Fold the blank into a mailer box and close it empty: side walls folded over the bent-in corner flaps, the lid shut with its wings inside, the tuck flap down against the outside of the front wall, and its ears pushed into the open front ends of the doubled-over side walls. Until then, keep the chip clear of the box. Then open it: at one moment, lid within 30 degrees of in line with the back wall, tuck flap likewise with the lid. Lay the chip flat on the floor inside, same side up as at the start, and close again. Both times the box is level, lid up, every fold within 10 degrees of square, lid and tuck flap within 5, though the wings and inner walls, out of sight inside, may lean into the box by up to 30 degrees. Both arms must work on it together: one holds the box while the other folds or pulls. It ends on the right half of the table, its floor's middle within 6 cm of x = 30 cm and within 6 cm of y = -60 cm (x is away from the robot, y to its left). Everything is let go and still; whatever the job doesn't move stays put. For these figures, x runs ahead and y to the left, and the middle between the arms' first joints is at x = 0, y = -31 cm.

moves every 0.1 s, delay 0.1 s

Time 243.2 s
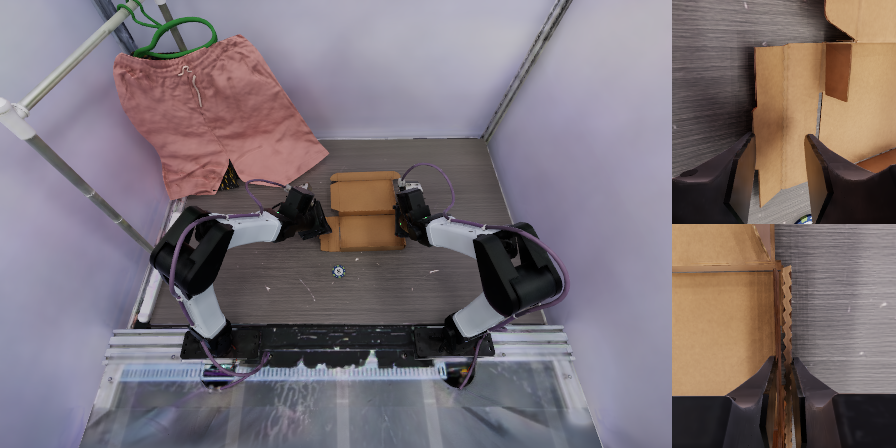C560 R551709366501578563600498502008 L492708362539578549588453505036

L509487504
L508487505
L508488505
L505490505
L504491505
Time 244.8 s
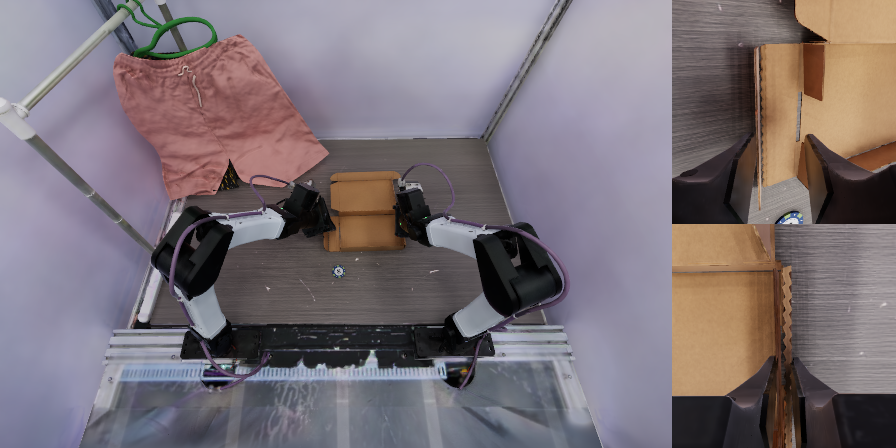C560 R551709366501578563600498502008 L495705363539578549588453506035

L489507500501501503492
L486509500501501503492
L487509499501501503492
L488509498500501502492
L487509497500500503492
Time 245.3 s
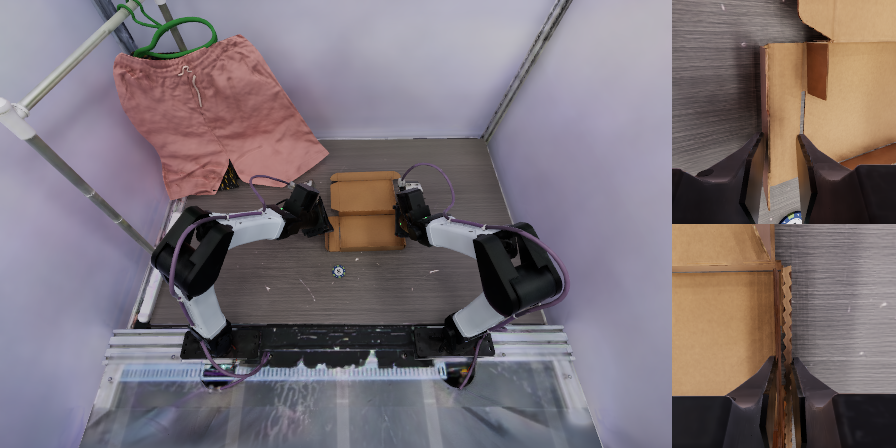C560 R551709366501578563600498502008 L494706363538579549589454505022

L486510497499499504492
L485508495498499510492
L485505494497500516493
L489500495497500519495
L495493498499501519495
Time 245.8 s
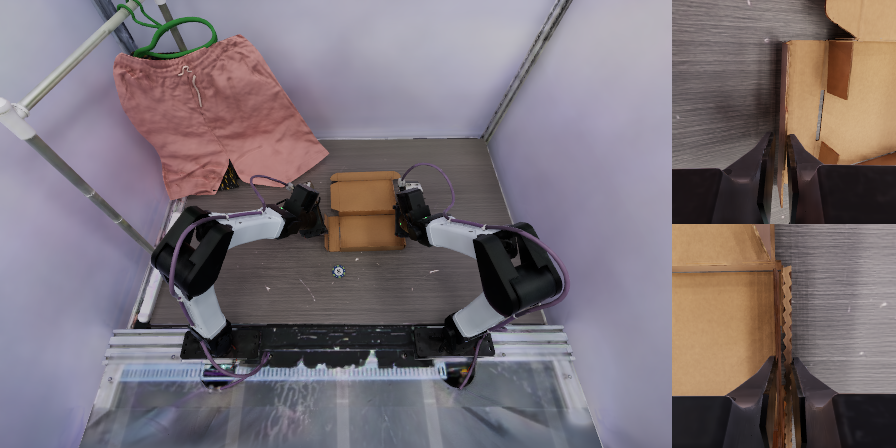C560 R551709366501578563600498502008 L491706363530582548592462508007

L499495497498502520495
L496501494497501521500
L494506493495501522500
L493507493495500523500
L494506493495500523500
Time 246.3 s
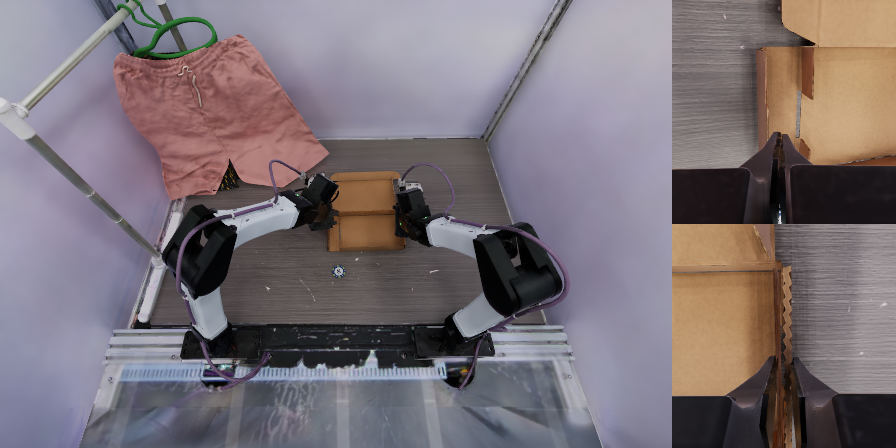C560 R551709366501578563600498502008 L496700364516586549597478506000

L495505494496500523500
L495506493496500523500
L494506493496499523500
L495507494496499523500
L495507494496498523500
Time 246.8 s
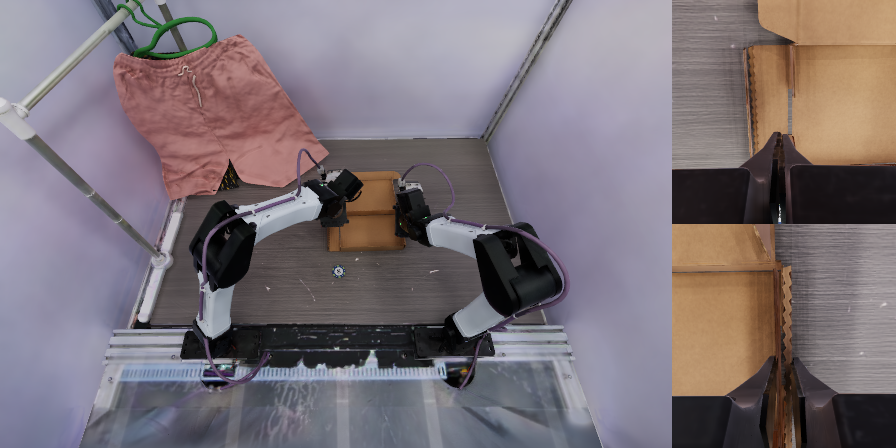C560 R551709366501578563600498502008 L501698364499588547600499504000

L494508494496498521500
L493509495497498518500
L491509495497498515500
L491508496498499513500
L492507497498499511500
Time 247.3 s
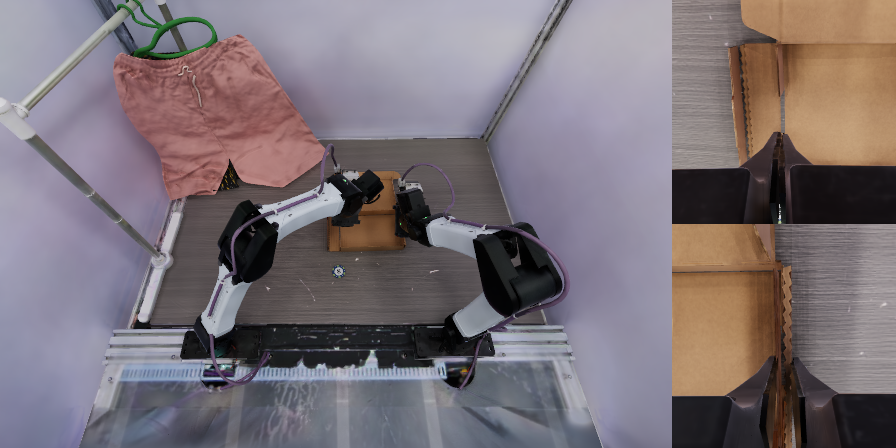C560 R551709366501578563600498502008 L504698364487588546599513504000

L494507498499499508500
L496508500499499505500
L495509500499499504500
L494508500499499504500
L494509500499499504500
